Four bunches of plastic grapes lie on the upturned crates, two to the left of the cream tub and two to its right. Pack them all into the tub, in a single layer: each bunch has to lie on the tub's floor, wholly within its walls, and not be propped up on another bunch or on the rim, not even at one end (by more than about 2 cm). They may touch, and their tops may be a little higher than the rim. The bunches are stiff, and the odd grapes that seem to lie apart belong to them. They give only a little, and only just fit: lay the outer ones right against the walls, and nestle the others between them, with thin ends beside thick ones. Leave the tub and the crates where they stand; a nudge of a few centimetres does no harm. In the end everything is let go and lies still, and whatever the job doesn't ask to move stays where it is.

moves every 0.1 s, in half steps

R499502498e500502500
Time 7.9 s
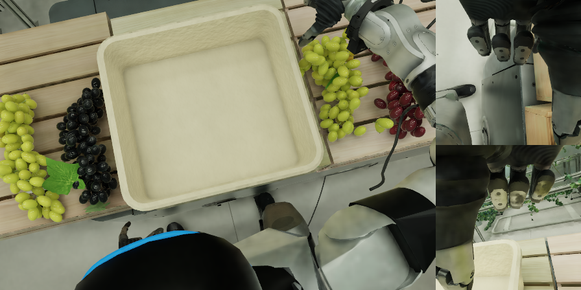C578 R532634337460592497540514409093e571596272 L455725247557554561424563516093e461647211

R498506492496498499500e503504497
R496512485493498498500e504510493
R495516474491496496500e507514488
R497518468488496495500e512518482
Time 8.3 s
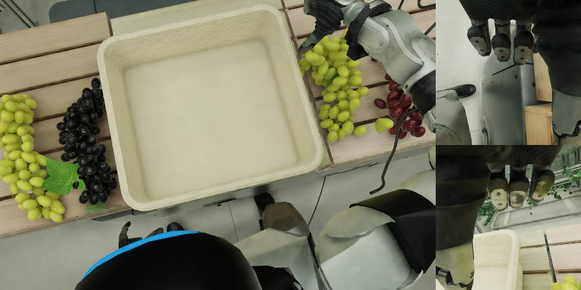C578 R532637333461592492540509409093e572597270 L455725247557554561424563516093e461647211

R498512465488496495500e512520478
R504510462488498493500e515522473
R511506459489502491500e515524466
R522498460492504488500e518522462
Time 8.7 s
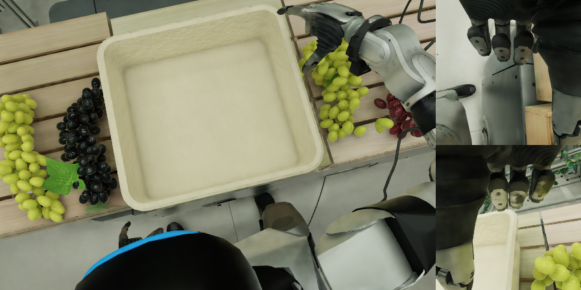C578 R535641326465592483539498408093e575601265 L455725247557554561424563516093e461647211

R531486464496508487500e517520458
R544484464496512485500e518518453
R555476466499516482500e517514449
R565470465500520479500e516510448
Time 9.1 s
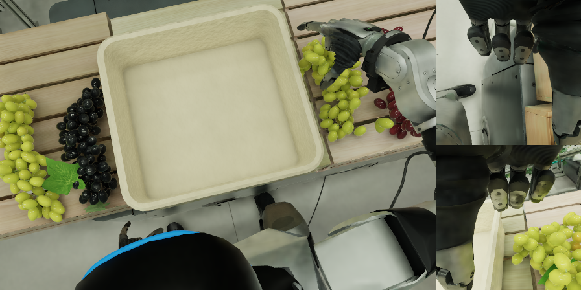C578 R543640318473594480531489406093e578605256 L455725247557554561424563516093e461647211

R571466463502524479500e516506446
R575462464502526479500e512504447
R573460464502528477500e510500449
R571460463502526477500e508496454
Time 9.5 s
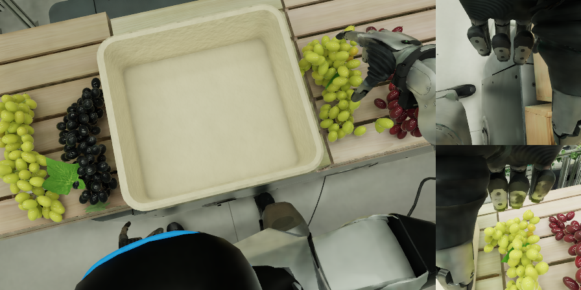C578 R556635311482597482514484402093e580605247 L455725247557554561424563516093e461647211

R564466463502524479500e506494457
R553470468503522482500e504496462
R541474476504516484500e502496472
R527484484501510489500e501496481
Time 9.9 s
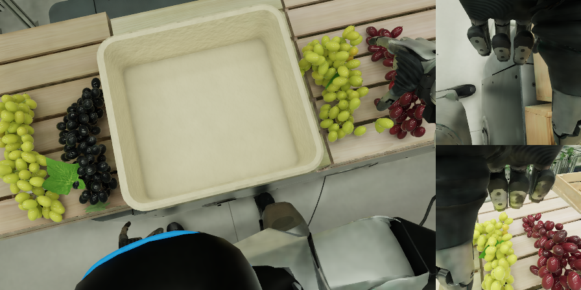C578 R565630306488598485501485401093e581605241 L455725247557554561424563516093e461647211

R516492489500506494500e501498489
R507498494
R505500494
R505502494
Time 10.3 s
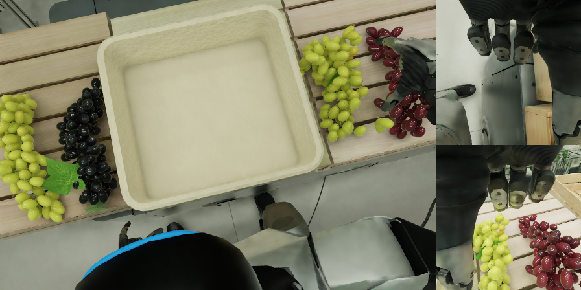C578 R566629305489598485499485401093e581604240 L455725247557554561424563516093e461647211

R503502495
R503504495
R503502497
hold
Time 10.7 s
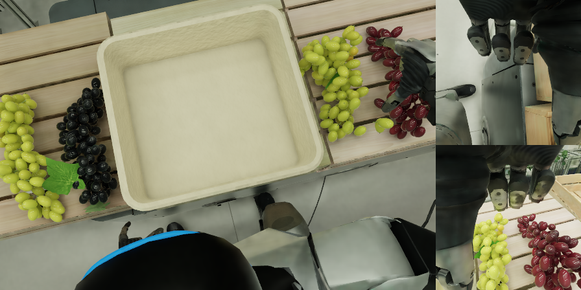C578 R566630305490598485499485401093e581604240 L455725247557554561424563516093e461647211

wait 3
R504512501507478496500
R509524504514456492500
R512530505520442490493
R510528507522438490493
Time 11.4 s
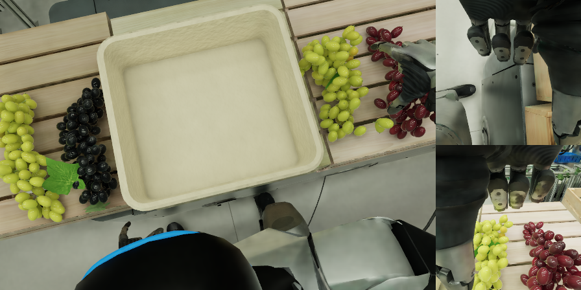C578 R568633306498600492521493402089e580605238 L455725247557554561424563516093e461647211

R509532504523436493500
R509534502521436494500
R509534502520436498500
R508534500520436498500
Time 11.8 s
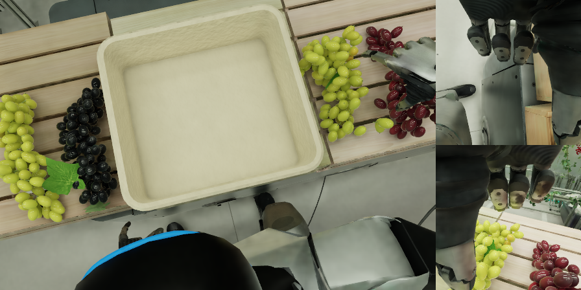C578 R570638308503600509556506417088e580605241 L455725247557554561424563516093e461647211

R506528492509458502500
R502518487499480502500
R498502492499494502500
R494496500
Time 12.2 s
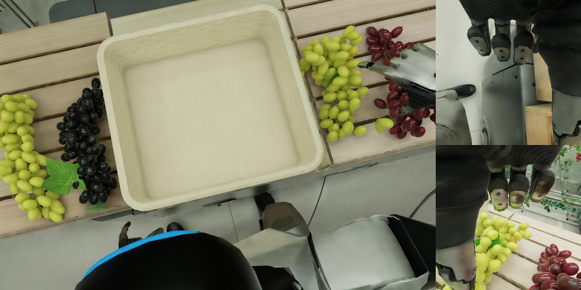C578 R572642306502599510566506425087e580606246 L455725247557554561424563516093e461647211

R492494502
R492494502
R494496502
R496496501
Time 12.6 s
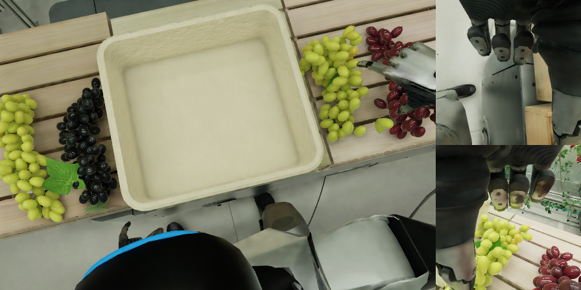C578 R571641307501599511566507425087e580606246 L455725247557554561424563516093e461647211

hold
hold
hold
hold
R494518516
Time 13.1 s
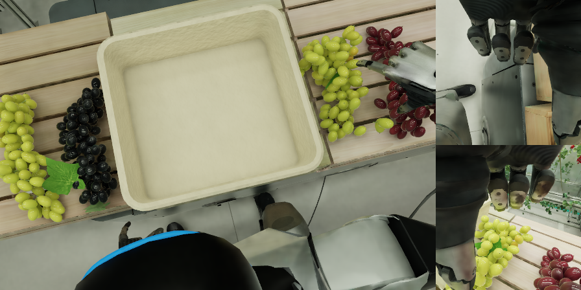C578 R570641307500599511567508426087e580606246 L455725247557554561424563516093e461647211

R486536531
R484556538
R486570531
R487574518
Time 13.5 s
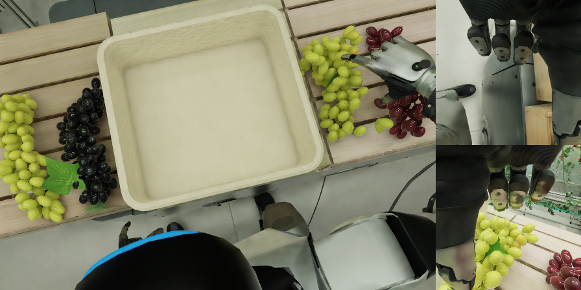C578 R567649313499599512567510426087e577610252 L455725247557554561424563516093e461647211

R486576510495502497500
R489564505
R492554502
R494540500
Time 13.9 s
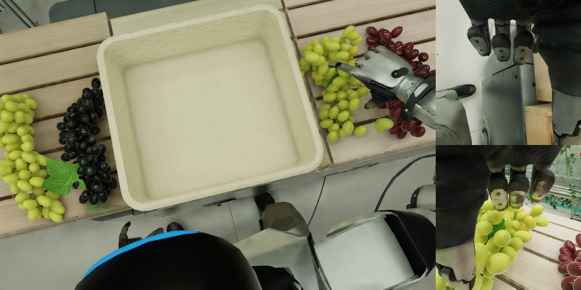C578 R565659314500599511566508425087e574614254 L455725247557554561424563516093e461647211

R493532498
R494524500
R494520502
R496514501
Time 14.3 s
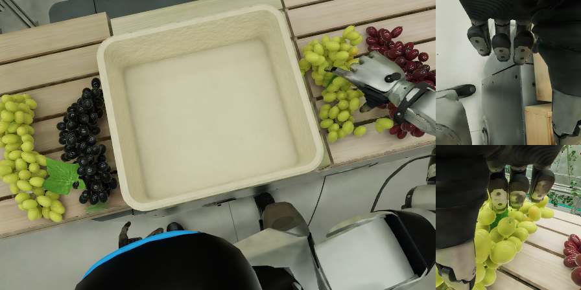C578 R564663314500599510566508425087e574616254 L455725247557554561424563516093e461647211

R498508501
R498504501
R498504501
R496502501
R498502501
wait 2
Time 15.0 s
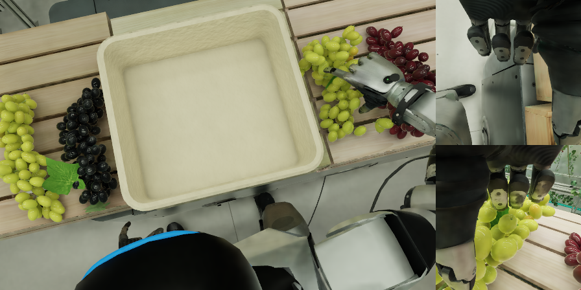C578 R564664314500599510566508425087e573616254 L455725247557554561424563516093e461647210

R497500503500498500460 L471484487508496498500
R497500505500500500460 L443466477513494494500
R499500502500500500460 L405440467520492496500
R500500500500500500460 L389422469523494500500
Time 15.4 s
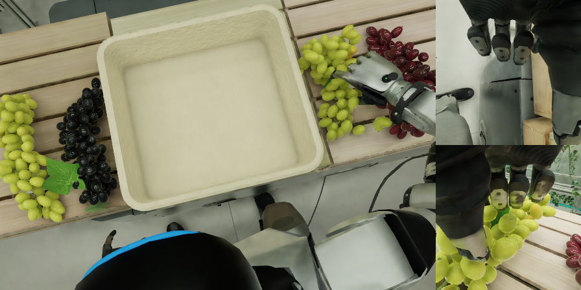C578 R563664314500599510566507426052e573616255 L444719241557550565425563518093e457644202

R500500500500500500460 L388402478521502508494
R500500500500500500460 L396394478515508515494
R500500500500500500460 L402374486513514523495
L412366490512518526500
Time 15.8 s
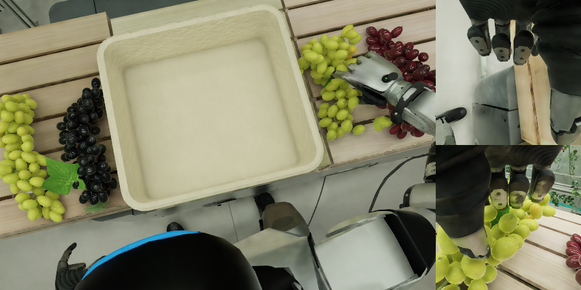C578 R563664314500599510566507426051e573616254 L427702233557552564421555527087e449633188

R504478501499502498490 L430354503515524529500
R506456500499504498490 L438348509517528530500
R505420503 L451350531522538533500
R499388513509500502490 L453352553527546536500
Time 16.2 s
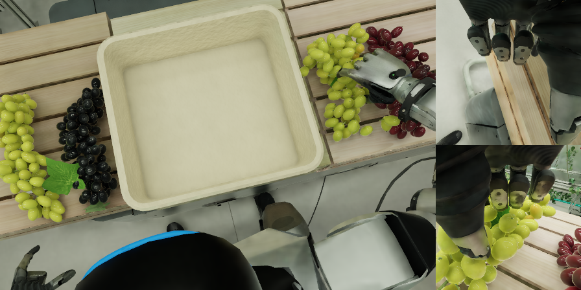C578 R565657313504600507565503424050e575614253 L418678233560558555421539547086e442618180

R478366517513494502490 L469370573528552538495
R459360518513490502490 L480384581526554538495
R418382513510488505490 L495408583521556538500
R391408511506488507490 L504424578519556536500
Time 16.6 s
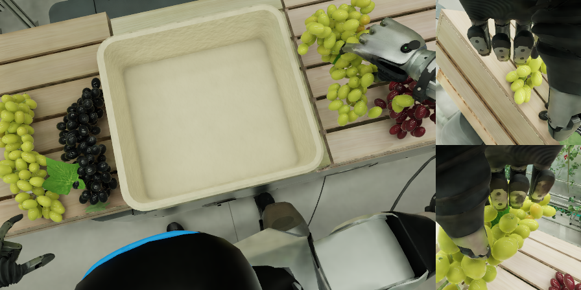C578 R557637316504599512569506428050e577609252 L417662246565564541435517574081e436612184

R363446502502488508490 L513438575517556537500
R360472499500490506490 L518450570515556537500
R368490496499494504490 L524462562511556537500
R378498496499496502490 L527466557511556538500
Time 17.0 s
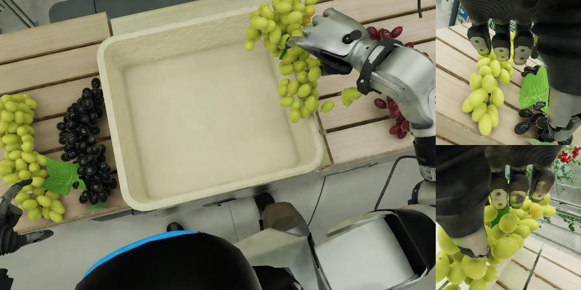C578 R533632315500599512573508433050e574613257 L421654258562574524464500593081e430611191

R403504497 L529468550510552541500
R422508497499498498490 L532468545508550543500
R448514498 L535466542509550545500
R463516500 L537462541509550547500
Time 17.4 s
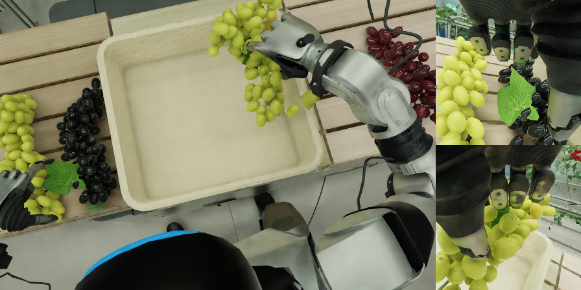C578 R520634314500600510575506434050e569617262 L427650265548587510496491600081e427609197

R480510502 L536462538510548549500
R491502505 L537460533511546551500
R495494506 L533462528509542547500
R497492505 L531460527509538545500
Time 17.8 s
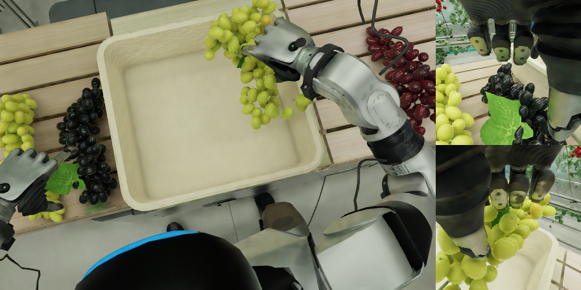C578 R519636314501600509574505433050e568619262 L434646270524597503527491596081e425605201

R497492505 L516470520508524529500
R497492505 L505484511504510515500
R497492505 L496488507506502505500
R497494503 L495484510506500505500
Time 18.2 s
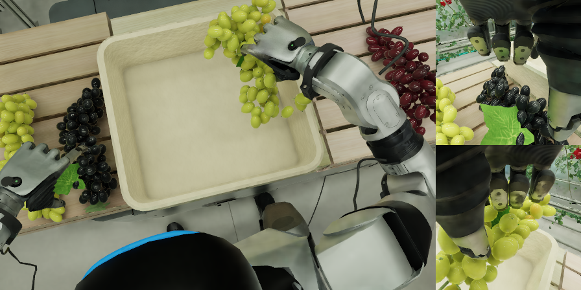C578 R518636315501599510574506434050e568619262 L436645270516599501535494593081e424603203

R499496502 L493482510507500504500
L493480510507500502500
L495484510507500502500
L498488507
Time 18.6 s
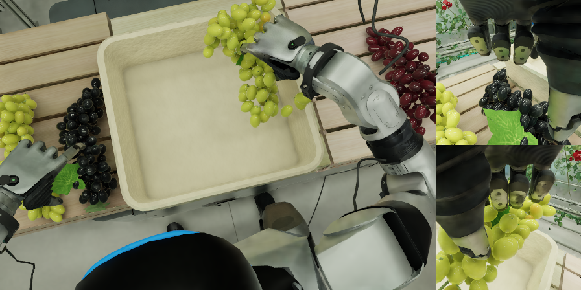C578 R518635315501599511574507434050e568619262 L436644271515599503535492593081e424603203

L499492504
L499496502
hold
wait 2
R501528498499500502490
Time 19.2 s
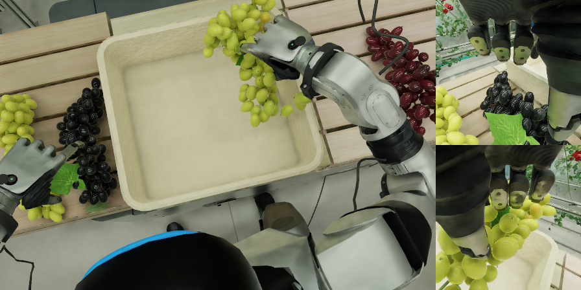C578 R518635315500599511574508434050e568619262 L435643272515599504535491593081e424603203

R503556497
R505584494
R503592495
R501582498
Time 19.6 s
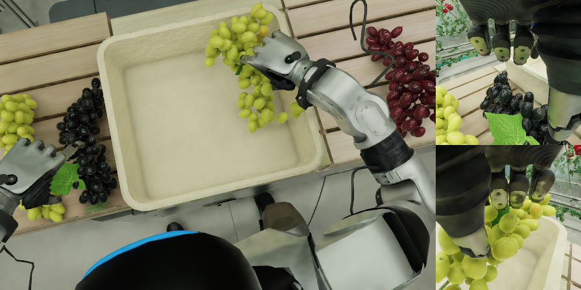C578 R519648315499599511574509433050e567622258 L435643271515599504535491593081e424603203

R504574499
R506558500
R509546502
R509534504
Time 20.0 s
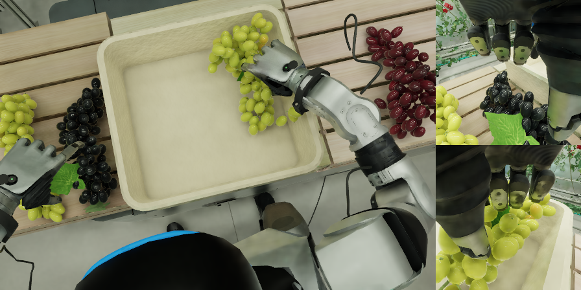C578 R520657316500599512574508433050e566624257 L435643271515599504535491593081e424603203

R507528502
R505522503
R503518503
R500512500
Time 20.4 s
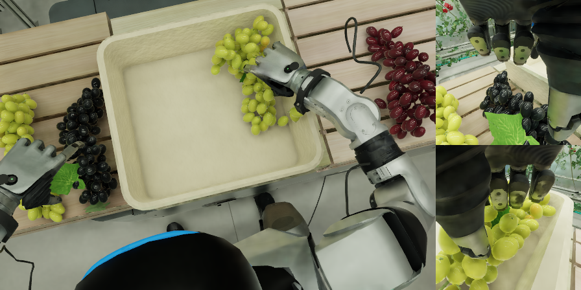C578 R521660317500599511574508433050e565624258 L435643271515599504535491593081e424603203

R499508498
R499504496
R499504496
R499504496
R499504496
R499502496
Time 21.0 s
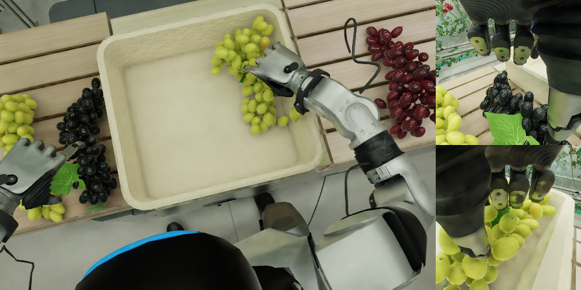C578 R521661317500599511574508433050e565624258 L435643271515599504535491593081e424603203

hold
hold
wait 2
R498500501501500502526
R498500501501500502526
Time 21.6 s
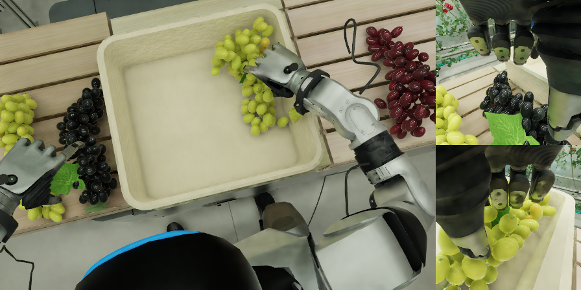C578 R521661317499599511574508433058e565624258 L435643271515599504535491593081e424603203

R505486496500502500521
R512474492
R521454488
R525440486
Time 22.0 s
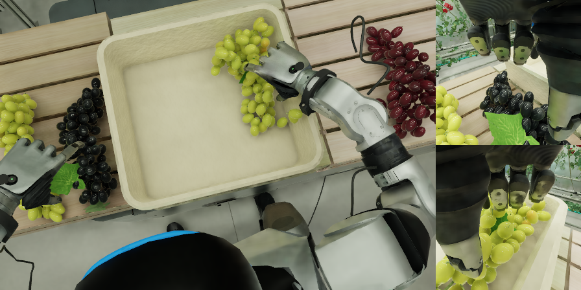C578 R523656315500599511574507433069e568622256 L435643271515599504535491593081e424603203

R530420481
R528408475
R522412477
R517422480
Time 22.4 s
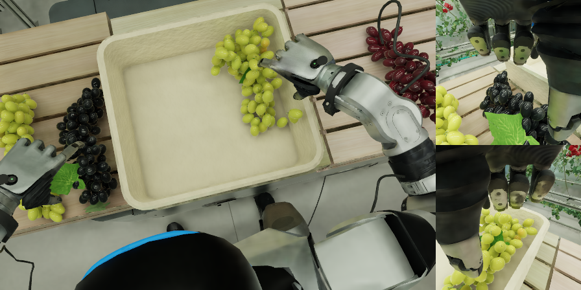C578 R528642311500599511574507433069e573617253 L435643271515599504535491593081e424603203

R509454489
R505478496
R504496501
R507500502
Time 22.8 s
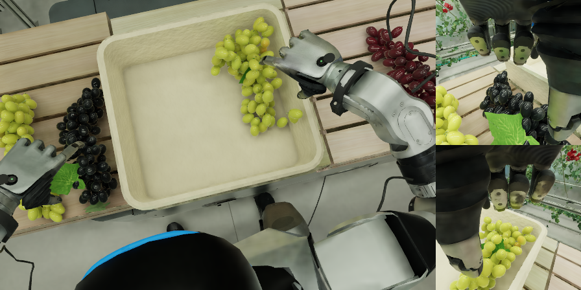C578 R528637310499599511574509434069e574615253 L435643271515599504535491593081e424603203

R507500502
R507500502
R507502502
R505502503
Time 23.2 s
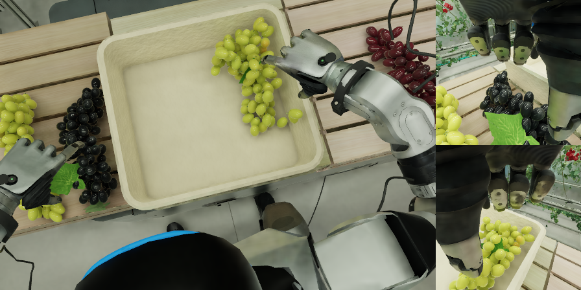C578 R528637310499599512574508433069e574615253 L435643271515599504535491593081e424603203

R502502501
hold
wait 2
R531502499500510500500
R565504500500522500500
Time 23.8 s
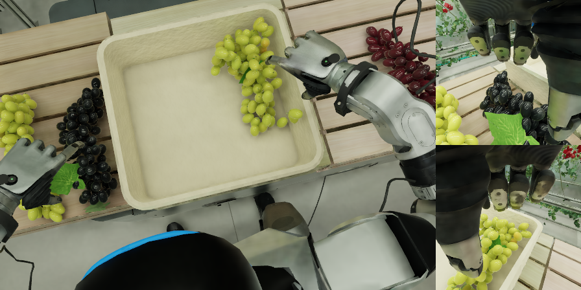C578 R532638310501599510571507430069e575614250 L435643271515599504535491593081e424603203

R602504502502538499496
R621500503504546499500
R634500503504550499495
R639500506504552499500
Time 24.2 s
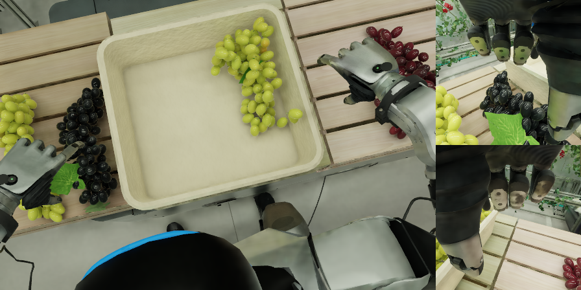C578 R553640309505599509550506413066e578612240 L435643271515599504535491593081e424603203

R643502505504552499495
R645504504503554497500
R638506502501552498500
R633506499499550498500
